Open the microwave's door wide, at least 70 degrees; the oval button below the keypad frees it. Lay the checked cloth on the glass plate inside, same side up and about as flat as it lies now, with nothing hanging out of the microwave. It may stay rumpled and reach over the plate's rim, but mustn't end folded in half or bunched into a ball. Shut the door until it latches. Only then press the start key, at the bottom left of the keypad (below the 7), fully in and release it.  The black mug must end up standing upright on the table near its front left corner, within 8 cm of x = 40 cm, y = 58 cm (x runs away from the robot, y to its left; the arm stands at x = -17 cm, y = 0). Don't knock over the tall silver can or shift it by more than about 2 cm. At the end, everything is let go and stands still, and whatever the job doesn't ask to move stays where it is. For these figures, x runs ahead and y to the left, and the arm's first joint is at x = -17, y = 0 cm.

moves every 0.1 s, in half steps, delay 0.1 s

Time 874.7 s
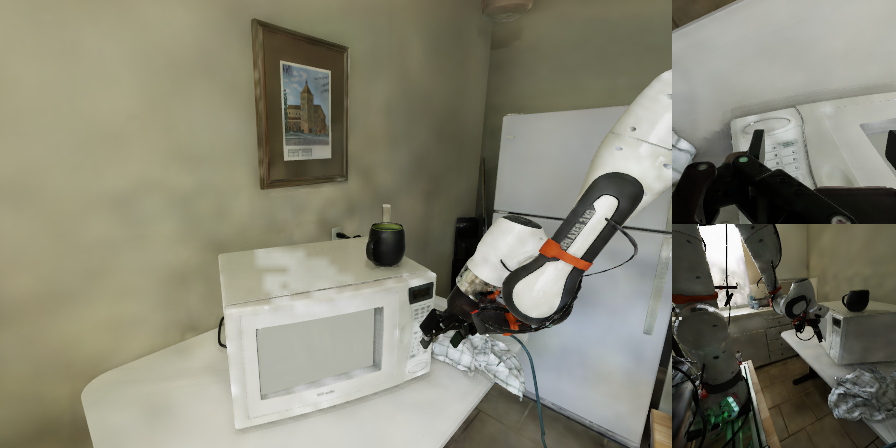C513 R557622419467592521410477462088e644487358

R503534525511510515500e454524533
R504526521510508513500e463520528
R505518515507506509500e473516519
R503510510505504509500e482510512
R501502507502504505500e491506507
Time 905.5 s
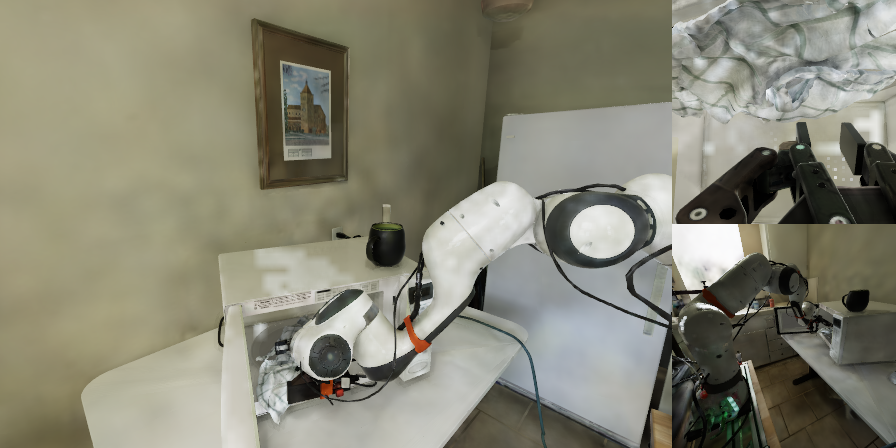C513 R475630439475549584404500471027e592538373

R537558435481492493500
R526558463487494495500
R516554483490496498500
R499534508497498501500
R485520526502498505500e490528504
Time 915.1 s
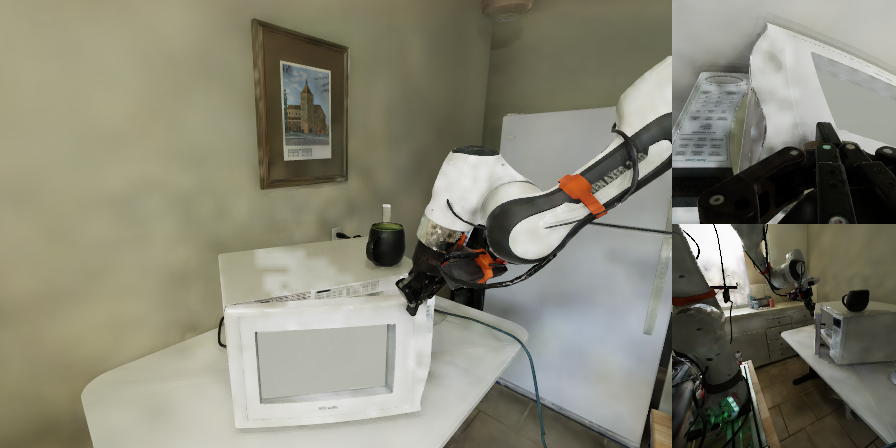C513 R539592409481595526414497450000e650484348

R501510593500504496500
R497508577
R494506562
R491504550
R491502544
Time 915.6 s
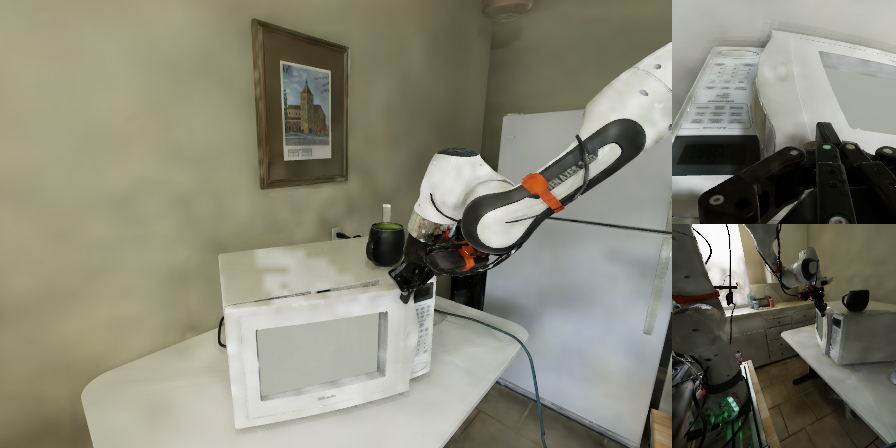C513 R538593423482595525413497451000e646486354

R489500549
R486498557
R483498569
R479496580
R474496591
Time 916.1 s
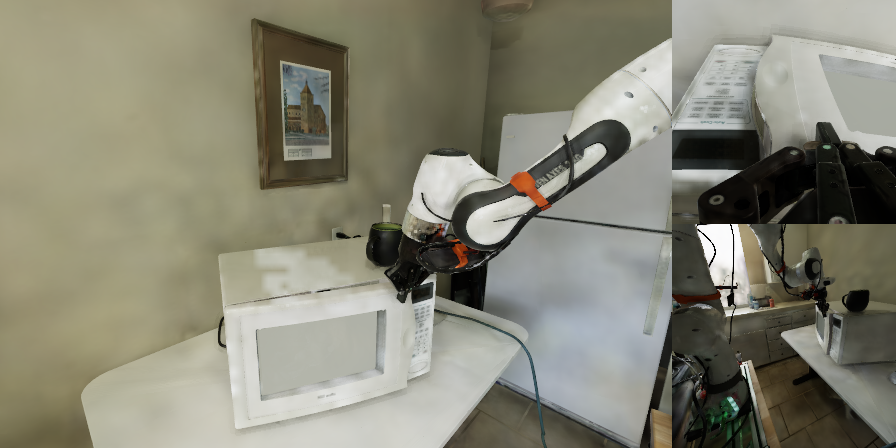C513 R537594425484596524413498451000e644487357

R471496598
R475496585
R479494569506500502500
R481490570507500505500
R481490570509500506500
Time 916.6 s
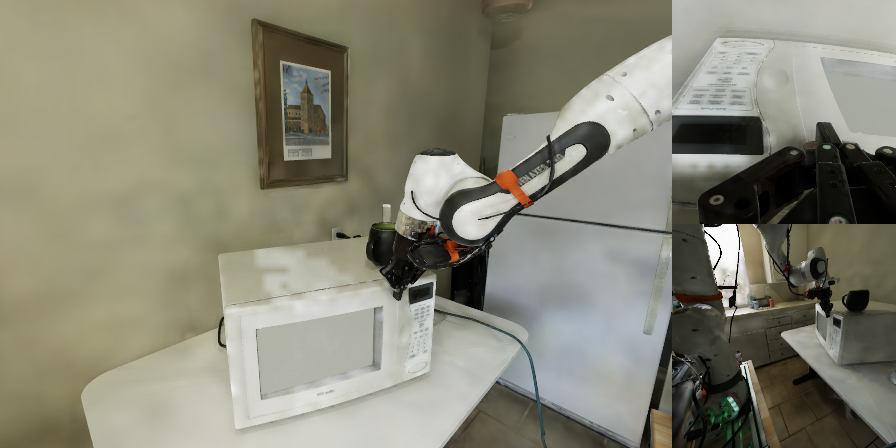C513 R535595429486597522413499451000e641488361

R481490570509502506500
R481490570509502506500
R481490570508502507500
R481490570508502507500
R481490570508502507500
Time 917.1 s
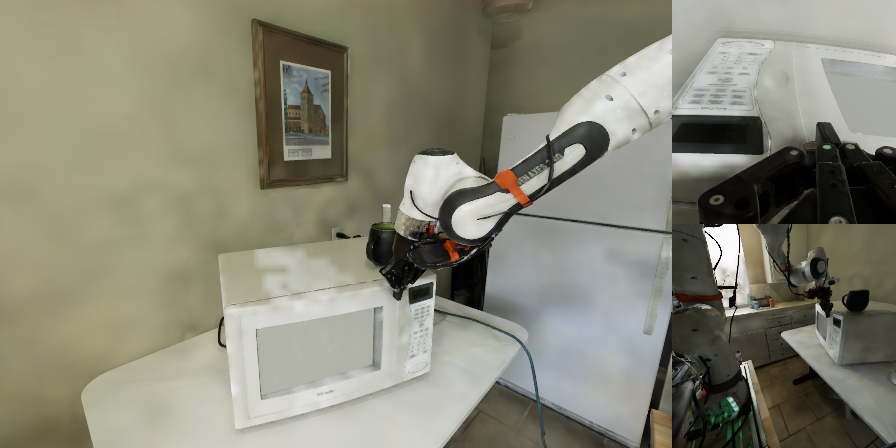C513 R535595429487597522413499451000e641488361

R513506512511512500500
R545522453514524493500
R561562455521526491500
R572594460525522491500
R574618482529514492500
R569634500528508494500
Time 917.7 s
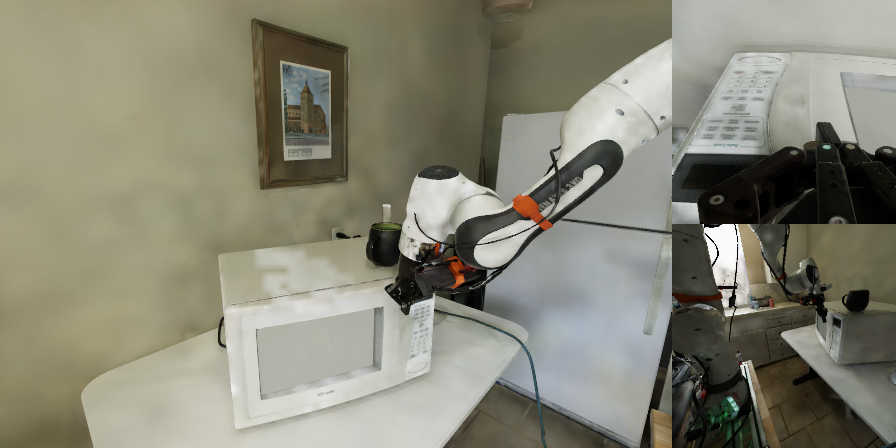C513 R541604425495594533410509458000e640488361

R560646511528506494500
R552652514526504495500
R538644519522504498500
R523632522521504502500
R506606533516504504500
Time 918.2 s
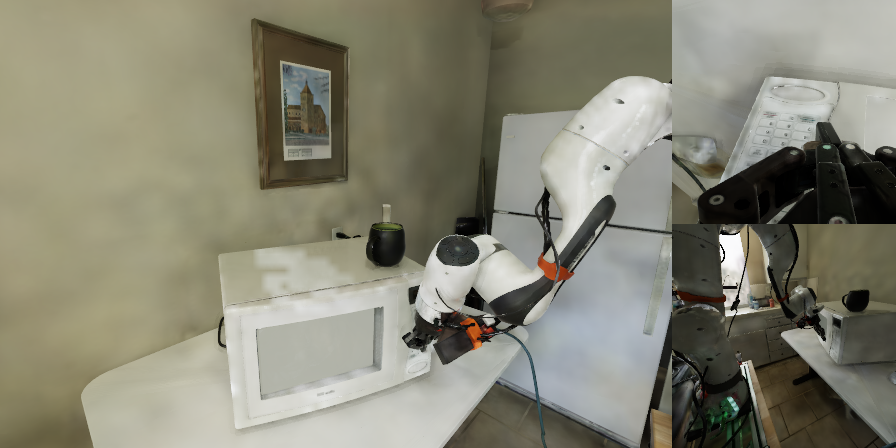C513 R551627428500587549411522461000e633493368

R490584541510504506500
R476552549506504507500
R472530553504504506500
R477512540504504506500
R484504524502502505500
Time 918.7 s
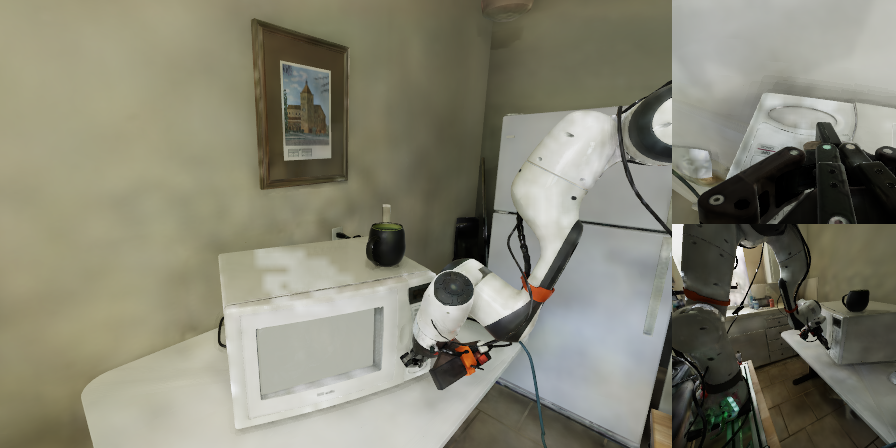C513 R551643435500584554410524463000e624501376

R494502510
hold
hold
hold
hold
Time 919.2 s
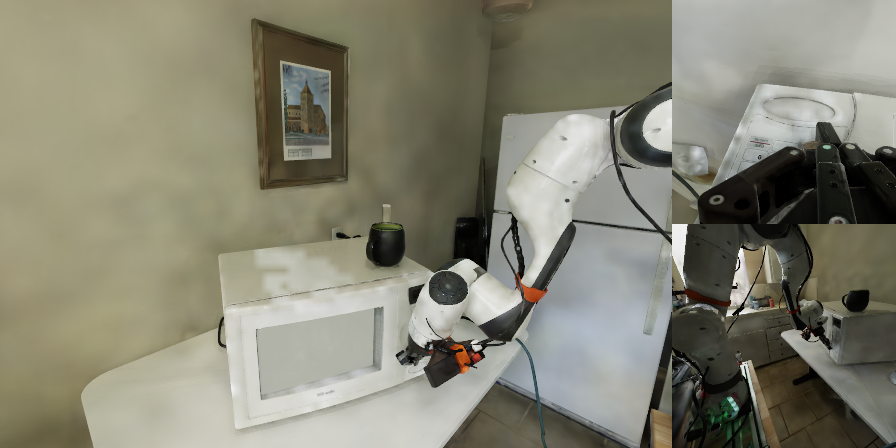C513 R550643437500584554410524463000e623502378

hold
hold
hold
hold
hold
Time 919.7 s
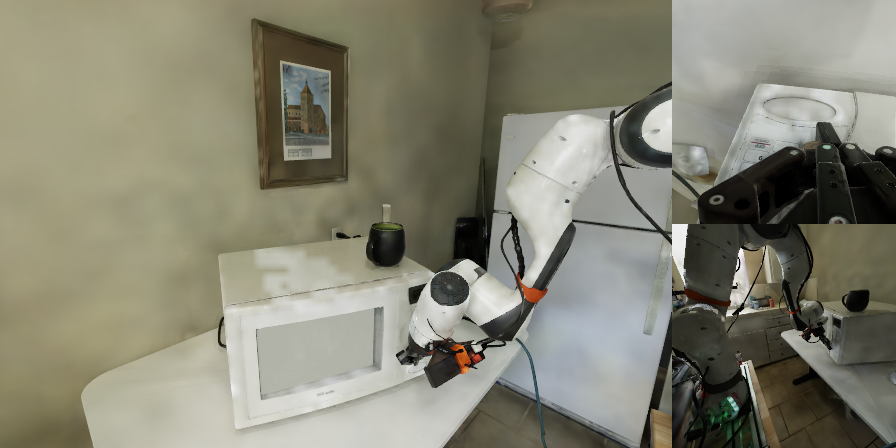C513 R550644437499584555410523463000e622502378

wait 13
R492496520
R484496541
R484496541
R483498536
R483498536
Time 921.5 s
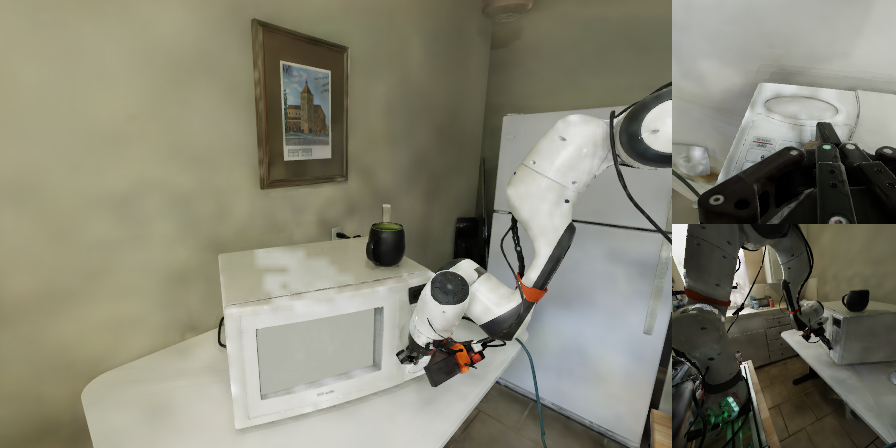C513 R550644438499584555409522464000e623502377

R483498536
R483498536
R483498536
R483498536
R483498536
R503486493
R520474450
R525438439497500503514
R529404434493502506500
R526360452489504511509
R526332472487502512500
R527316485486500514505
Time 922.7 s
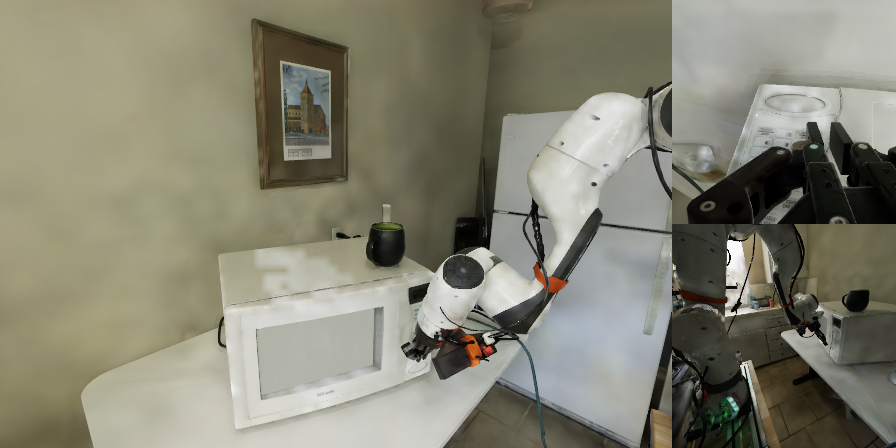C513 R551632429496586551408517464013e631495369

R530312490488500514507
R529316492490498513513
R526324493492496510507
R521330502492490503513
R516336513491484496509
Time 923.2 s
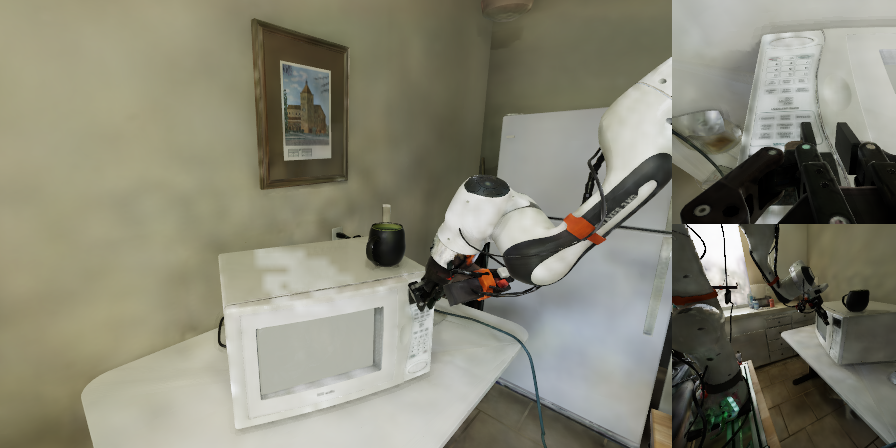C513 R552597429487588545406504465025e651485352

R508342529492476488510
R496344543492470482500
R481348557497464475508
R471354566500458472500
R463370576500458472508
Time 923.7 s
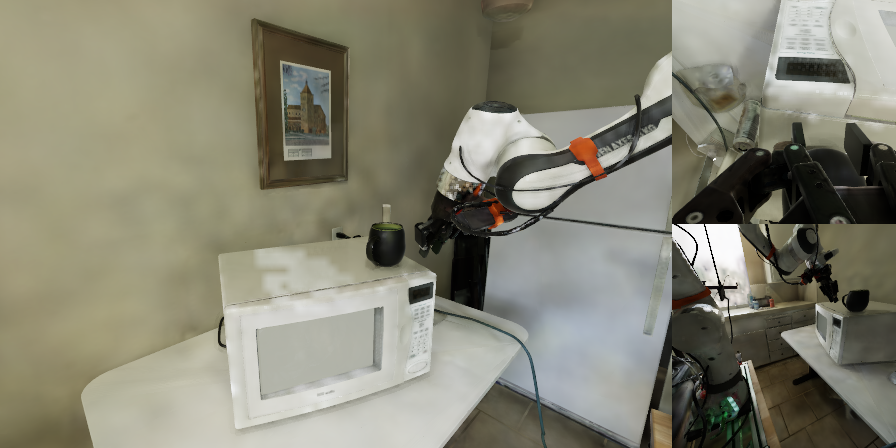C513 R554566437486589544413510452038e661483345

R457388582500462474500
R444428596498470478500
R435462608495476481500
R426498619491484486500
R422520630489488489500
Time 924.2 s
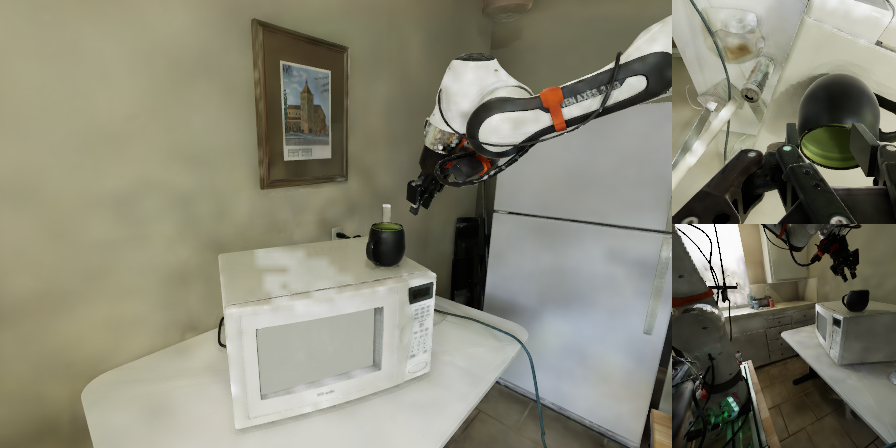C513 R551545453489588546424522439044e655484351

R436524600490492492500
R453522563491494494500
R467514528491494494500
R477506508493494497500
R483502500493494497500
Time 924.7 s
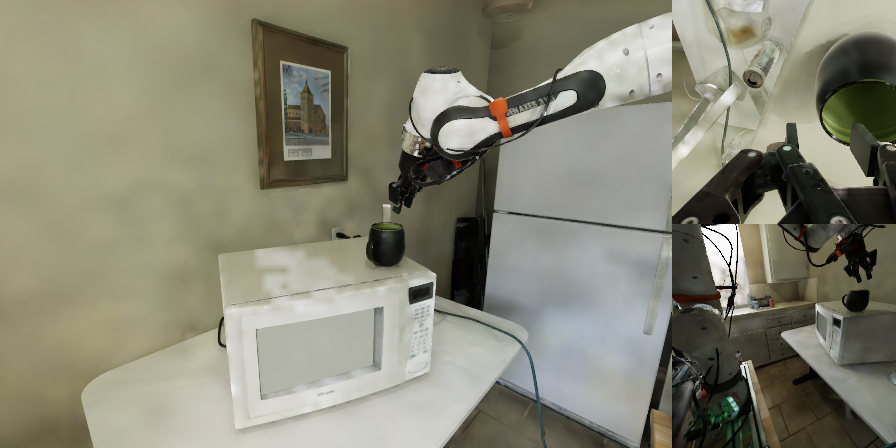C513 R544548467491589545426524437044e644487362

R486504497493494497500
R486506499493494497500
R487508501494496498500
R492508503
R497506503
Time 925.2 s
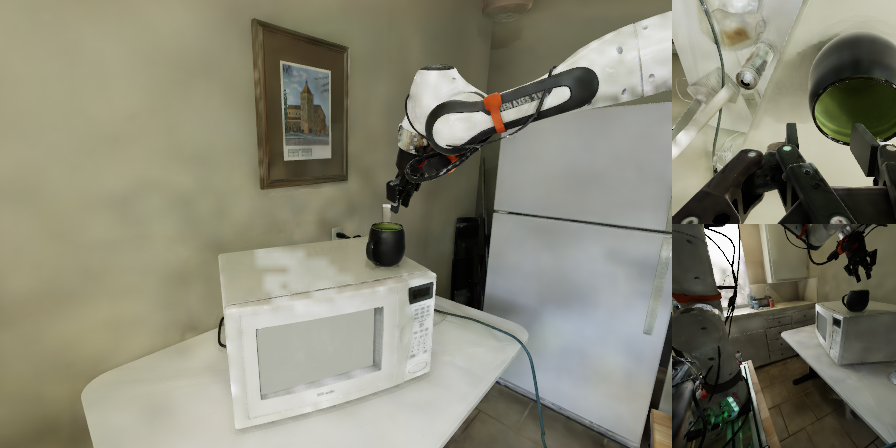C513 R542548466490590542428523435044e642488363

hold
R504498500
R505496498
R505496498
R503498497
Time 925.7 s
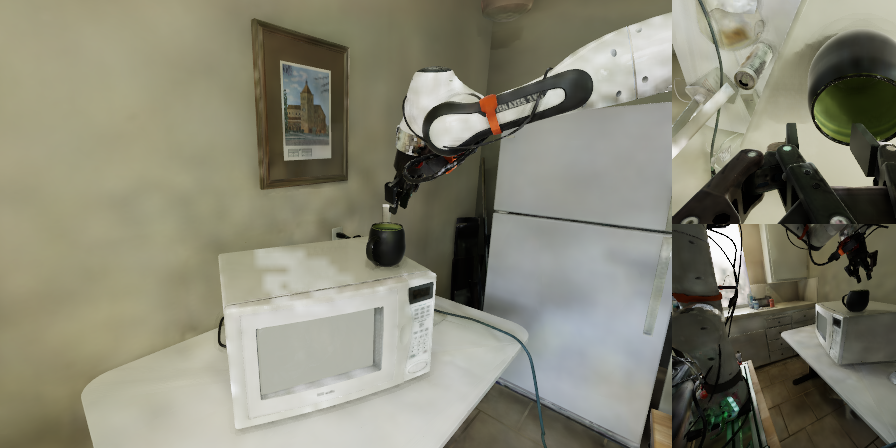C513 R541548467491591541428522434044e641489364

R503498497
R503498497
R503498497
R503498497
R503498497
R503498497
R503500497
R503500497
R503502497
R503504497
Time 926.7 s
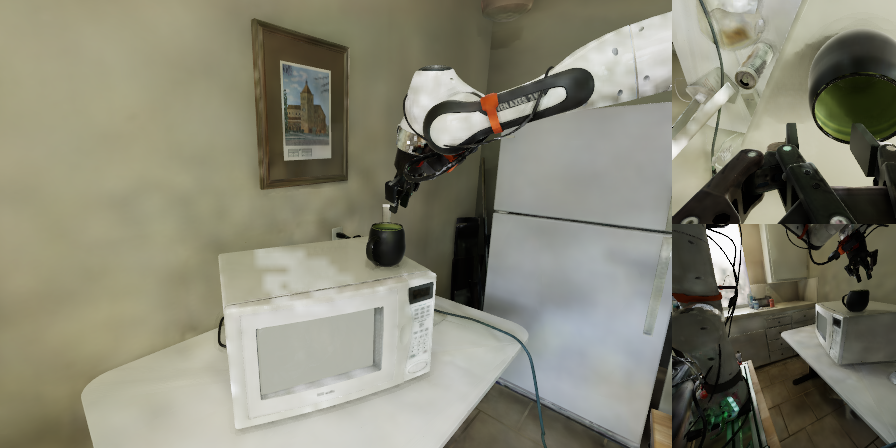C513 R542548467491591541428522434044e642489364

R501504498
R503526503
R504546510
R503564519
R499572525
R492572531
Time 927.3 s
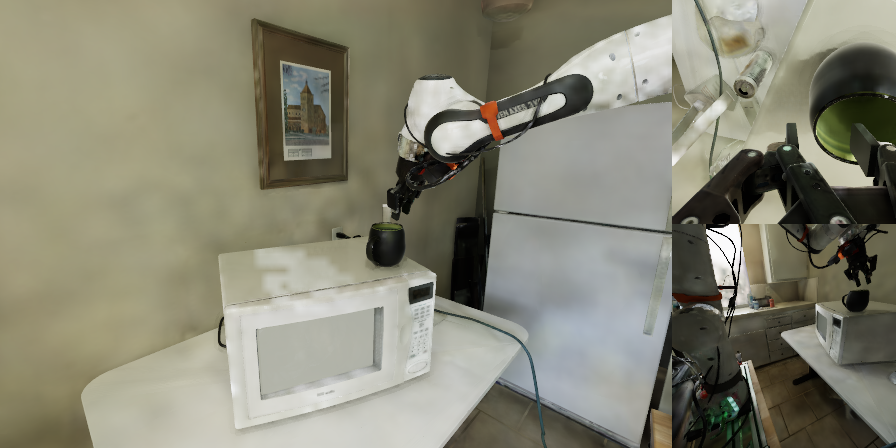C513 R543554467492591540428522434044e642489364

R485570537
R483554536
R482542534506502502500
R484524528506502502500
R487512523506502502500
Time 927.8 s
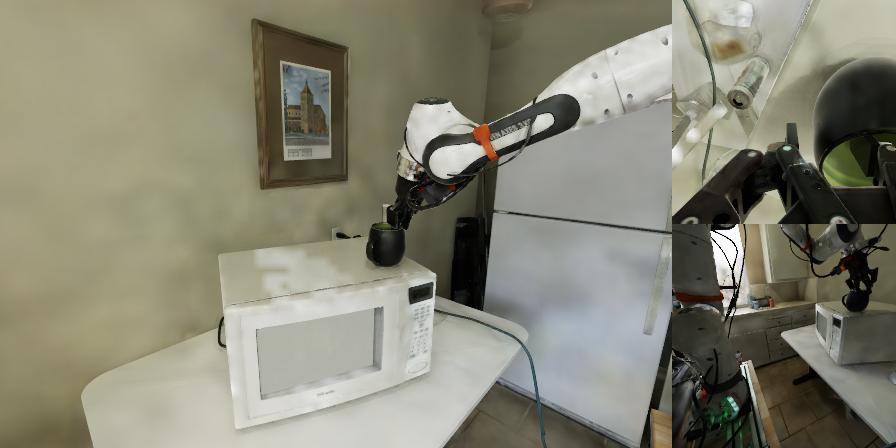C513 R543564470491592539428522434044e640490366

R487504521507502503500
R487502521507502503500
R490502520506502502500
R490504520506502502500
R491504518506502500500
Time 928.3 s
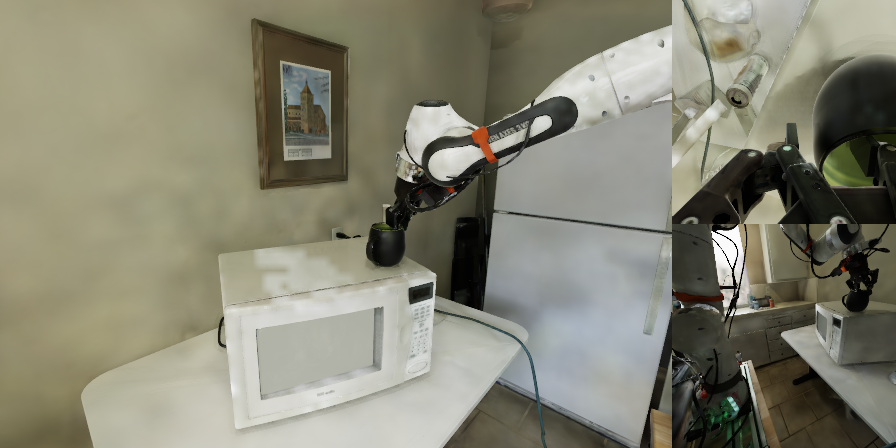C513 R543565471491591540428521434044e639490367

R492504514
R493502508
R494500504
R496496500
R497494501
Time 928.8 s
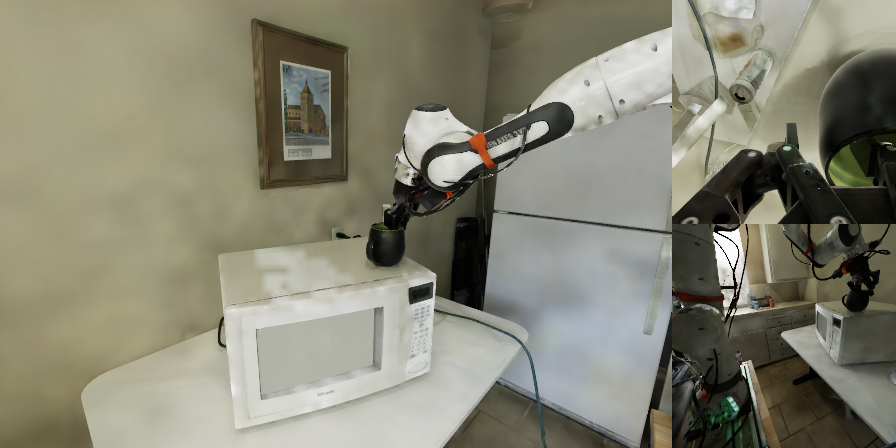C513 R542566473491590542428523435044e638491368

R497496501
hold
hold
hold
hold
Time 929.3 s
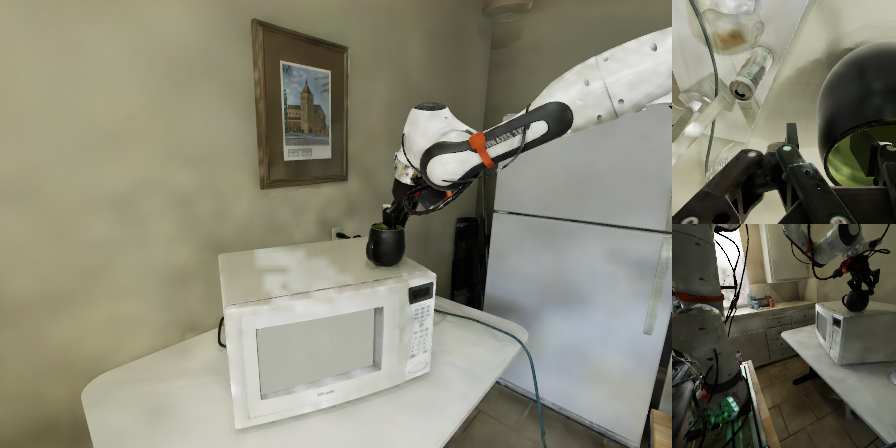C513 R541565473490590542428523435044e638491368

hold
hold
R503498497
R503500497
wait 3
R501498498500500500460
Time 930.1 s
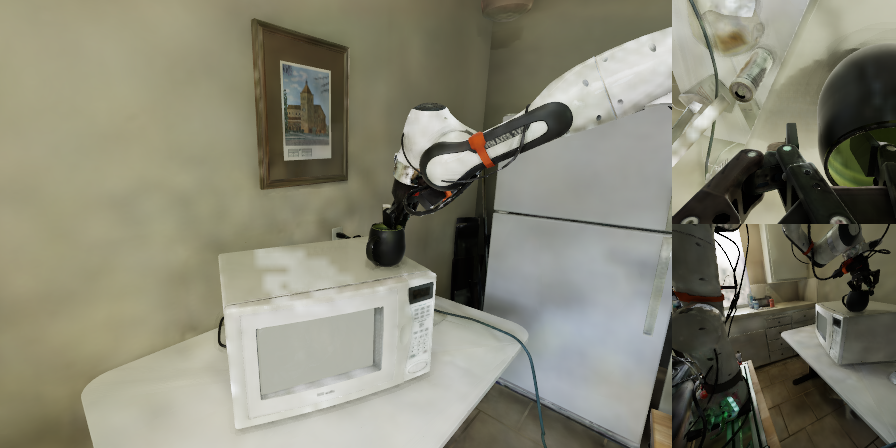C513 R542566473491590542428523435044e638491368

R501498498500500500460
R501498498500500500460
R501498498500500500468
R503498499500500500477
R503498499500500500486
